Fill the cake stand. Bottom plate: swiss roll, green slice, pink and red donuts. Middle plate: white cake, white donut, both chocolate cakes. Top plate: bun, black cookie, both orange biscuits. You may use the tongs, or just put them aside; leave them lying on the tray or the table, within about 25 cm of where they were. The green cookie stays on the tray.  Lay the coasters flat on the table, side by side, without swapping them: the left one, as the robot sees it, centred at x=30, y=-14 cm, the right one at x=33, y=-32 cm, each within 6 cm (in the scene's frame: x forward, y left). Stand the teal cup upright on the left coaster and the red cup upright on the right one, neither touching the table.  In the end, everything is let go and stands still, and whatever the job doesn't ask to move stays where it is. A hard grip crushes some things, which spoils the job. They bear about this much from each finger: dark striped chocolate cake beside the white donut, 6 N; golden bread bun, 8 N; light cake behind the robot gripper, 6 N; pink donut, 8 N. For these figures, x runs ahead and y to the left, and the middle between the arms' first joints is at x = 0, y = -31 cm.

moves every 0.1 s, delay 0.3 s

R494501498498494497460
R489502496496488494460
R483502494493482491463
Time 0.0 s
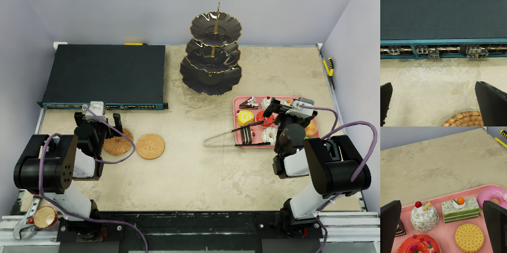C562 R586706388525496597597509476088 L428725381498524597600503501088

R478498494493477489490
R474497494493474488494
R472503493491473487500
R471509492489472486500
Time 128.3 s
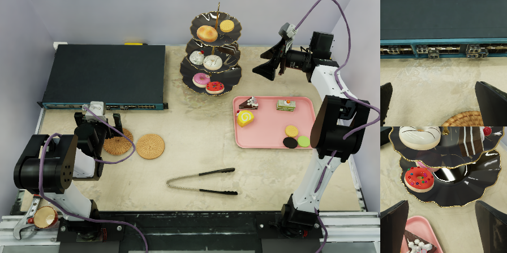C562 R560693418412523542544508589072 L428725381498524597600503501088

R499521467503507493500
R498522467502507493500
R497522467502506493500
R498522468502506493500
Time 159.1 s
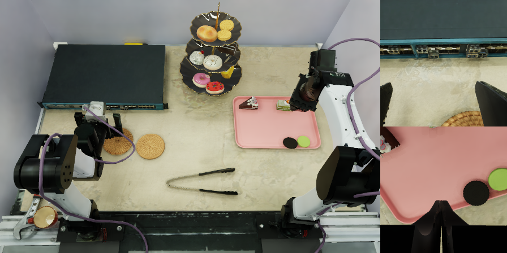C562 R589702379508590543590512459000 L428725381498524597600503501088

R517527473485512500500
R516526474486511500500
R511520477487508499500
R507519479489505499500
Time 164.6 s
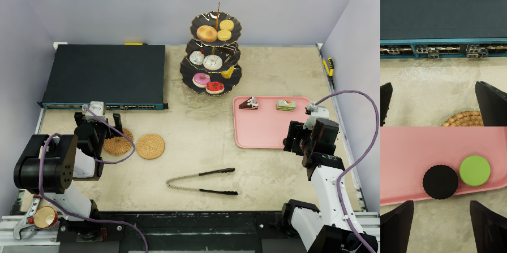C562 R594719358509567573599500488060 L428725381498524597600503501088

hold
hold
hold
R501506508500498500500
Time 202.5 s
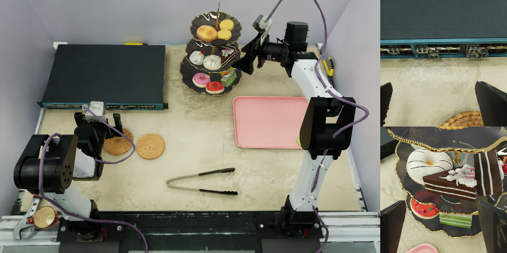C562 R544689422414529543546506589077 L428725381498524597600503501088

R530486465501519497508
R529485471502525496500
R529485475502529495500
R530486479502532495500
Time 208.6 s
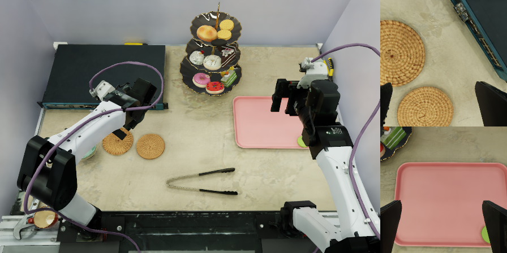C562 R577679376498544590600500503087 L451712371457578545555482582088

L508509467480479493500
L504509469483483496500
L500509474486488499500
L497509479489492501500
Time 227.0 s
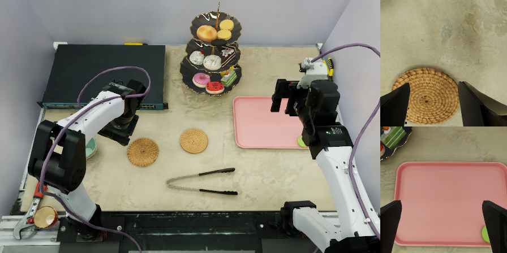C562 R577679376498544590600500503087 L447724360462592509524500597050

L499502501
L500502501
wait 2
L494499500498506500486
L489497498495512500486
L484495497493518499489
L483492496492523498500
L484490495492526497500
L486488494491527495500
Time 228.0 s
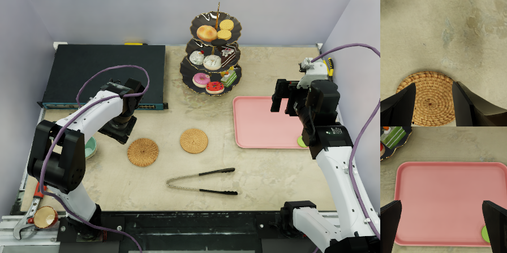C562 R577679376498544590600500503087 L444724359462592508529503596037

L487489493491528495500
L488490493490528494500
L488490494491529494500
L489489495491528494500
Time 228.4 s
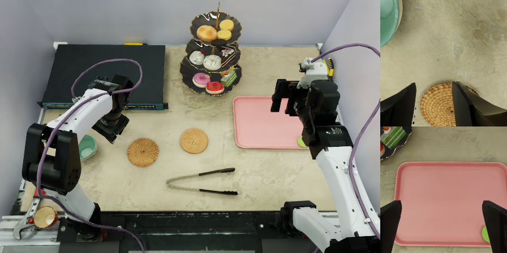C562 R577679376498544590600500503087 L437721358463593507547512587037

L494489497494522495500
L496489498495520495500
L497489498496518495500
L496489498496516495500
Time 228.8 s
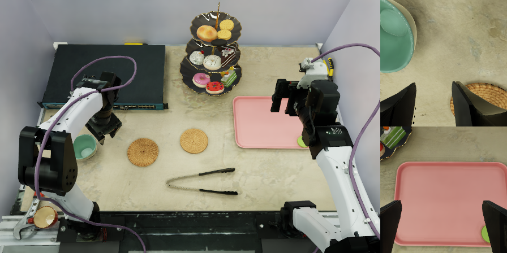C562 R577679376498544590600500503087 L431720356467594505567519572037

L497489498497514495500
L498489498498513495500
L498489498498513495500
L498489498498513495500
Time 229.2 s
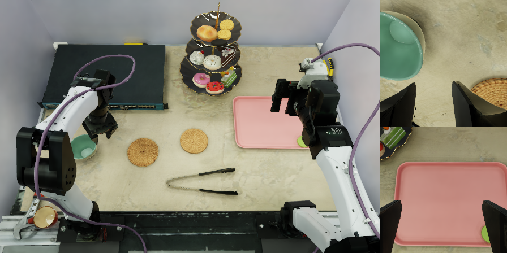C562 R577679376498544590600500503087 L429719356470595504577522560037

L499490499498510495500
L502491500500507496500
L504492501501504496500
L506494501501502496500
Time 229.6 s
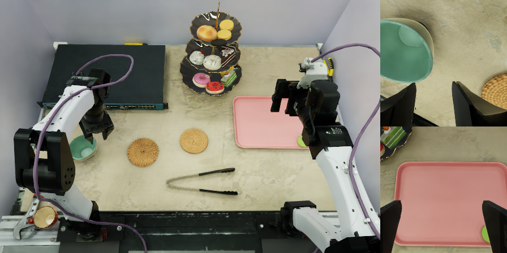C562 R577679376498544590600500503087 L426718355472596504584523550037

L506494501502501496500
L506494501502501496500
L505494501502501497500
L504495501
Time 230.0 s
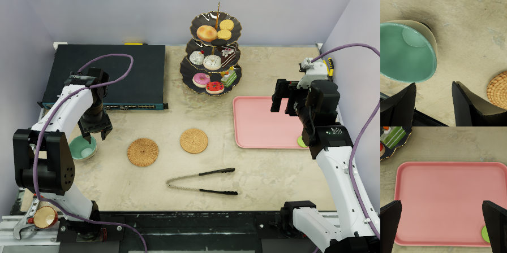C562 R577679376498544590600500503087 L426717355472596503586523546037

L502498501
hold
hold
hold
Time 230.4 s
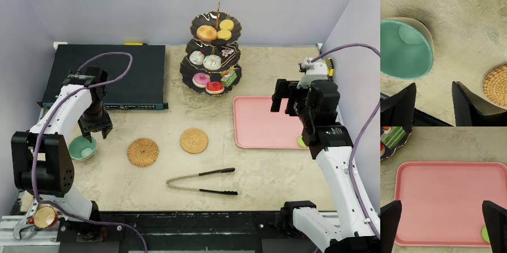C562 R577679376498544590600500503087 L427716355475597505587520546037

hold
L497510499
L494520497
L491529498
L489536498
L491533502
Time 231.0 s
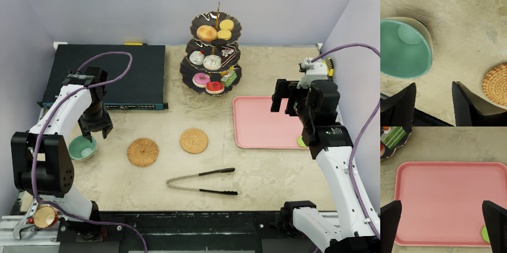C562 R577679376498544590600500503087 L427716355476597505587519545037

L493532505
L494530504
L494530503
L495525501
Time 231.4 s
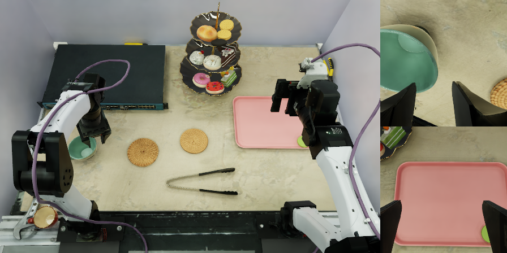C562 R577679376498544590600500503087 L424722354476597505587520546037

L497519500
L499515499
L499514497
L499514496497499500463
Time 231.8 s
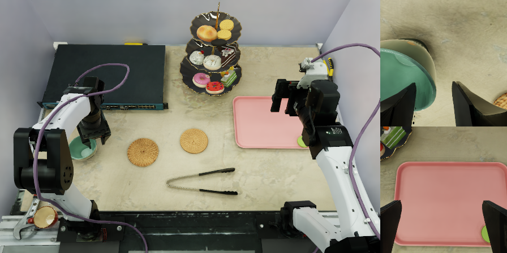C562 R577679376498544590600500503087 L423727355476597506587519546037

L499514496497499500463
L499512496497500500477
L501511497
L502511497
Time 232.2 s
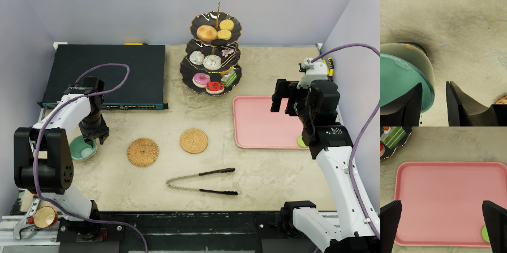C562 R577679376498544590600500503087 L423727355475597507587519545014

L502511497
L502506497
L502500497
L502491497
L502481497
L502472498
L501463500
L500467501
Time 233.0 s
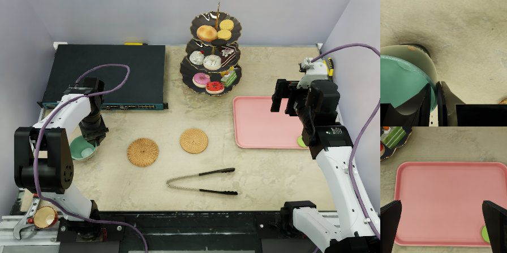C562 R577679376498544590600500503087 L422727355474596506587520545005

L499475499
L498482496
L498484496
L498484499
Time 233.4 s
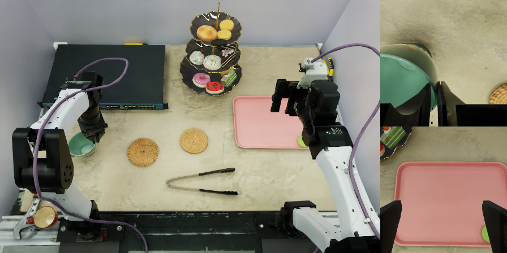C562 R577679376498544590600500503087 L423722356477597505587519545005

L498484500
L498486501
L498488501503499501496
L498492501
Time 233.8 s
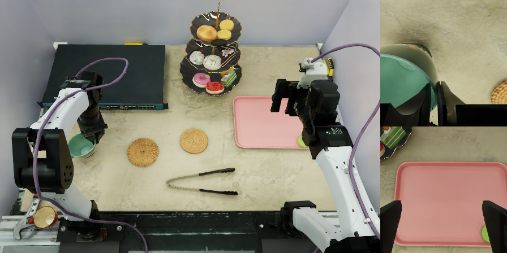C562 R577679376498544590600500503087 L423722355477597503588520544005

L498496500
L498500501
L499502501
L499502501
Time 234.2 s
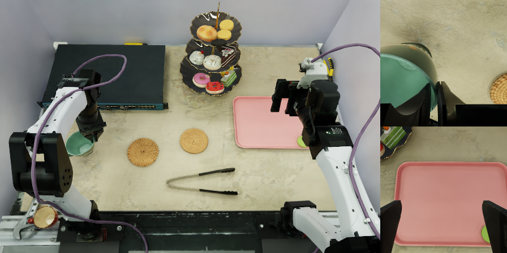C562 R577679376498544590600500503087 L423718355477597505587519545005

L499501501
L499501501
L499501501
L499501501
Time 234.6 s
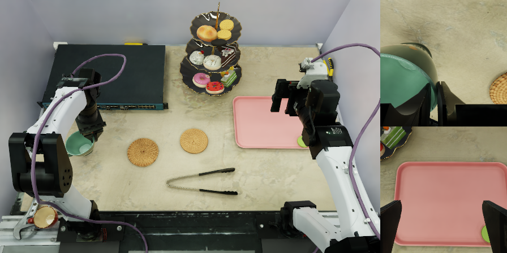C562 R577679376498544590600500503087 L423718355477597505587518545005

hold
hold
hold
L514501500500504500496
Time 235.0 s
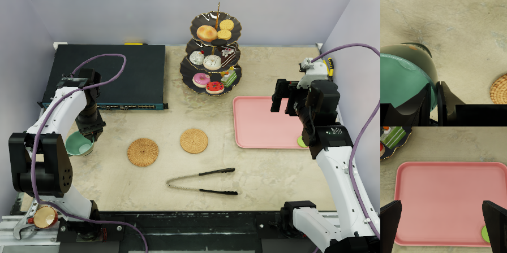C562 R577679376498544590600500503087 L423718355476597505587519546005

L528500499500508500496
L540499499500511500496
L548499497499513500496
L548498496499512500496
L545497495499511500496
L544497495498511500496
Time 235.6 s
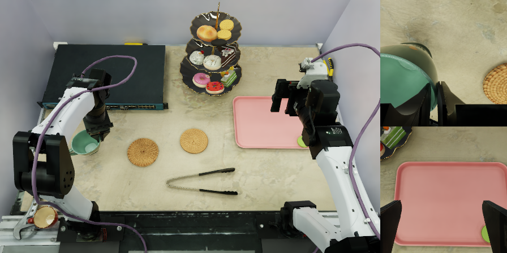C562 R577679376498544590600500503087 L430718355476597508590519538005

L544499494498511501496
L544501493497512501496
L544502493496512502496
L544502493496512502496
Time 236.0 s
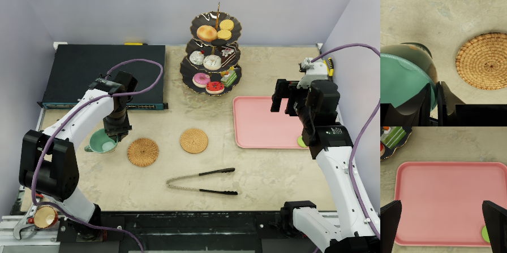C562 R577679376498544590600500503087 L445716355478597514595518526005

L542502494496511502497
L529503493496508502496
L520511493496505502496
L513517493496504502496
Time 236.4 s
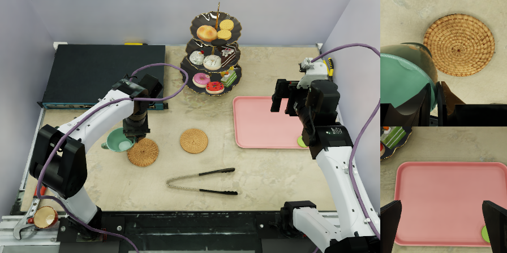C562 R577679376498544590600500503087 L460715355480597517598518512005

L512521494496504502496
L512520495497504502497
L509522495497503501496
L504522495497502501497
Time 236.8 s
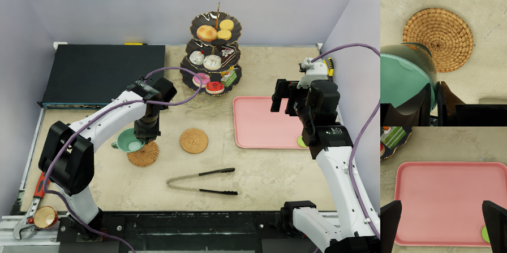C562 R577679376498544590600500503087 L467717354481597517598518506005

L501523495497501502496
L500523493496501502496
L500520493496501502496
L499519493497501502497
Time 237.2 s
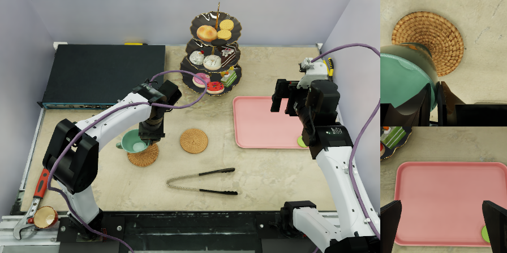C562 R577679376498544590600500503087 L470719354482597518598518504005

L499519493497501502497
L499521493496501502496
L499518493496501502497
L499516493496501502497
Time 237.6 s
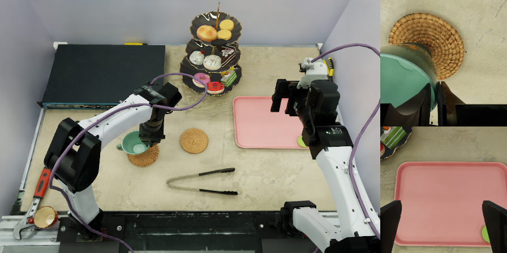C562 R577679376498544590600500503087 L470722354482597518598518504005

L498514492496501502528
L498513492496501502528
L498513492496501502525
L499513491496501502500
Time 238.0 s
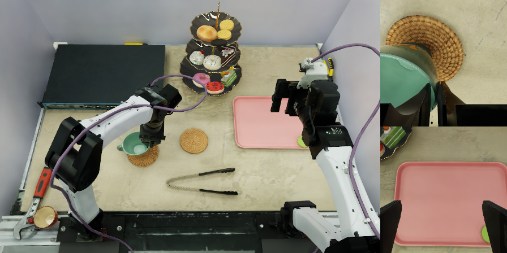C562 R577679376498544590600500503087 L470724354482597518598518504006

L499512492496501502500
L501509494497501501500
L502505497
L502501499
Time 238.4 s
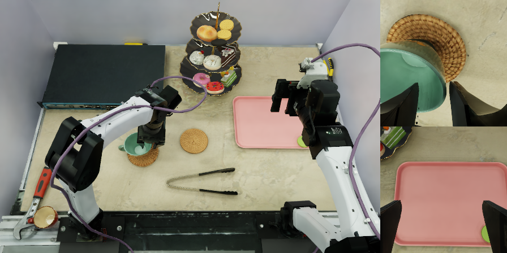C562 R577679376498544590600500503087 L469725353480597517598519504031

hold
hold
hold
L503491498
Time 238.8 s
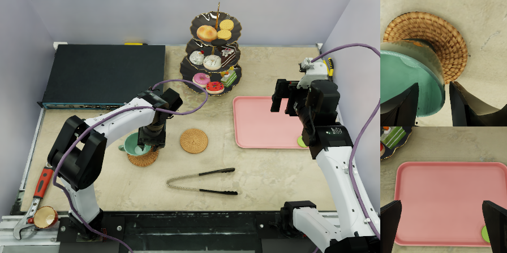C562 R577679376498544590600500503087 L469727352479597515598521503031

L505482496
L507471495
L509460495
L506452492501497498500
L501448487501495499500
L486455478502490498500
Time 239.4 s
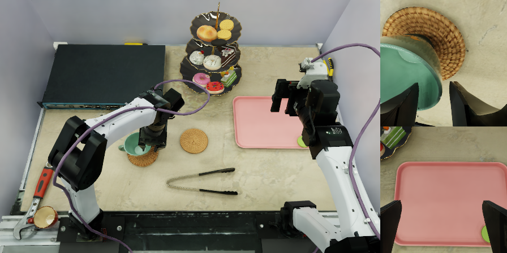C562 R577679376498544590600500503087 L470725352479597515598521501031

L475462472503486498500
L465471468503483497500
L460481465502481498500
L458487467501480499500
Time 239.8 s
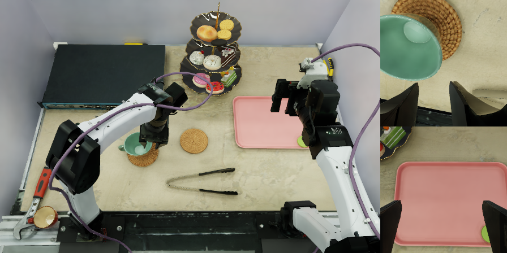C562 R577679376498544590600500503087 L471715349480597516598520505031

L460490468502480499500
L461490468502480499500
L461490468503480498500
L461491469503480498500
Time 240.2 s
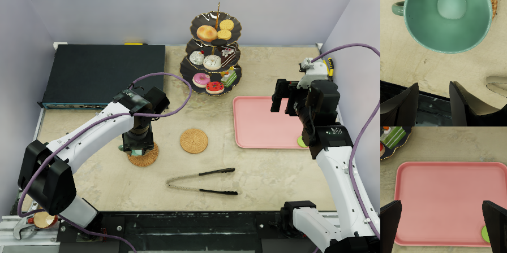C562 R577679376498544590600500503087 L461710340479597516596517522031

L461492468502480499500
L461495467501481499500
L461497466501481499500
L461498466501481499540
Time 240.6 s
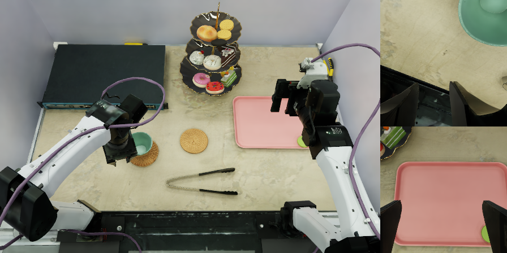C562 R577679376498544590600500503087 L450708332479597516591513540031

L463499466501482499540
L464500466500482499540
L465503465499483498517
L466504465499485498513
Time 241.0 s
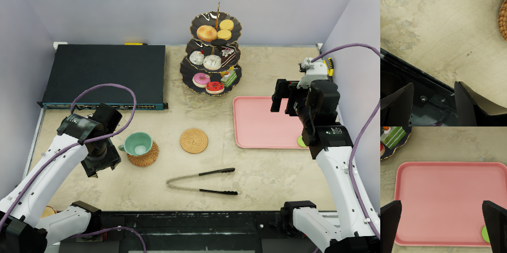C562 R577679376498544590600500503087 L439707324478596515583510555042

L468505465499487498500
L472505468499490498500
L475506471499493498500
L478506474499495497500
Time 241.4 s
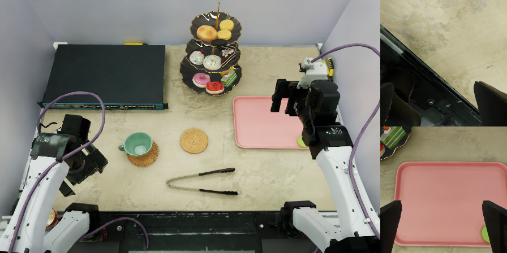C562 R577679376498544590600500503087 L426708315475596513565506575086

L480506476499497497500
L482506480500498497500
L482506484502500498500
L481506487503500498500
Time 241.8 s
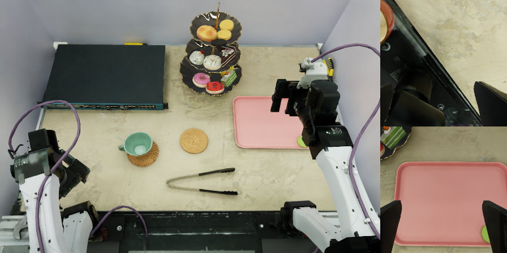C562 R577679376498544590600500503087 L416710306474596509550506586086

L479505488504499499500
L478505489505500500500
L478504491505501501500
L480504494504502501500
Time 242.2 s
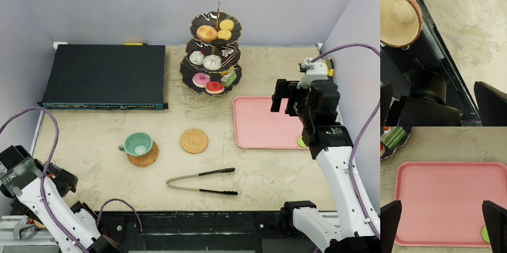C562 R577679376498544590600500503087 L411712298477597505540505592086

L484502498504504501500
L486502499504503501500
L488502500504502502500
L488502499503500502500
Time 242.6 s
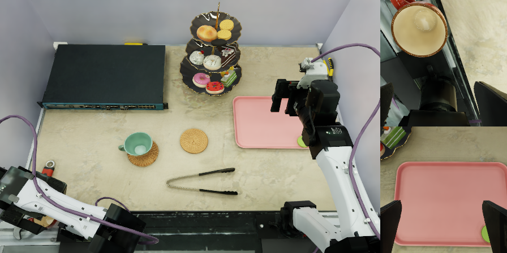C562 R577679376498544590600500503087 L405713294477597505533503594086

L489502499503500502500
L488501498503499502500
L488501498503499502500
L490501499503500501500
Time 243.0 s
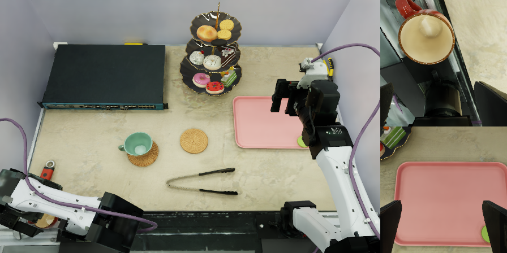C562 R577679376498544590600500503087 L403714292478597505532502595086

L493500502503501502500
L495500503503502502500
L496499504503502502500
L496499503503502502500
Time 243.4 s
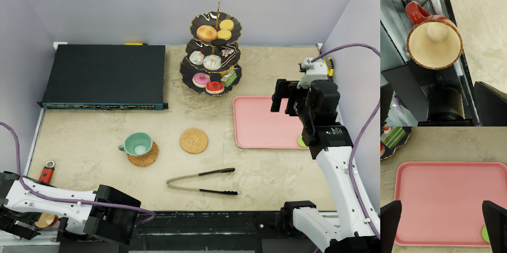C562 R577679376498544590600500503087 L401715291479598505529502596086

L496499503503502502500
L497499503502501502500
L498499502
L499499501
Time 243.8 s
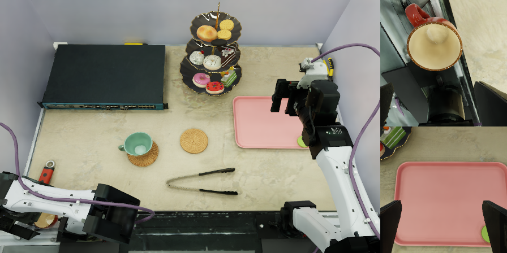C562 R577679376498544590600500503087 L400715291479597506530501595086

hold
hold
hold
hold
